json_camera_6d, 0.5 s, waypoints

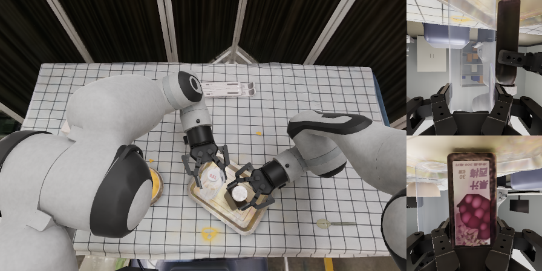R 99 183 742, -86 51 -3, 49 82 -30, 58. L 24 129 706, 25 95 -18, 96 -23 13, 59. Camera 858, 1 -38 -93
{"right": {"position": [0.099, 0.183, 0.742], "rotation": [0.129, 0.278, 0.952, 0.491, 0.816, -0.305], "gripper": 0.058}, "left": {"position": [0.024, 0.129, 0.706], "rotation": [-0.085, 0.211, 0.974, 0.964, -0.228, 0.133], "gripper": 0.059}}

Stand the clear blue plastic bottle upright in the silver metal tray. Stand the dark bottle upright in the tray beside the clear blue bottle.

{"right": {"position": [0.102, 0.185, 0.745], "rotation": [0.139, 0.299, 0.944, 0.500, 0.802, -0.327], "gripper": 0.018}, "left": {"position": [0.026, 0.126, 0.711], "rotation": [-0.060, 0.219, 0.974, 0.965, -0.237, 0.112], "gripper": 0.020}}
